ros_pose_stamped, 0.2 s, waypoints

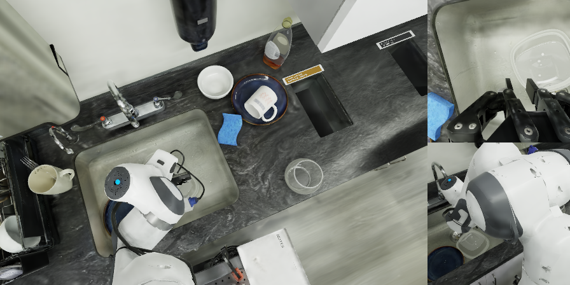R 500 -50 46, 3 -30 -95, 9 95 -30, 27. Camera 359 -116 884, 26 -10 -96, -36 -93 0
pose: {position: {x: 0.5003, y: -0.0505, z: 0.0457}, orientation: {x: 0.041, y: 0.987, z: -0.151, w: 0.022}}
gripper: {position: 0.0275}

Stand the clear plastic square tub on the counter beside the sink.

pose: {position: {x: 0.5076, y: -0.0150, z: 0.0345}, orientation: {x: 0.034, y: 0.988, z: -0.149, w: 0.001}}
gripper: {position: 0.0188}
